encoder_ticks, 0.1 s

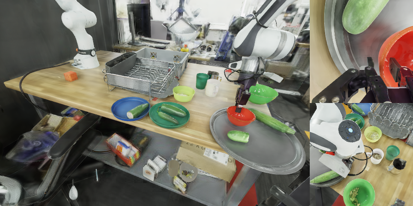R joints -5 32 -8 -122 22 138 -75, 490 -81 46, -21 23 -95, -65 70 31, 31. Camera 174 518 436, 74 -39 -55, -46 -89 2
1990,2415,1962,661,2303,3621,1199,31

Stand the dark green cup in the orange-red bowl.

1994,2396,1953,659,2294,3604,1205,30
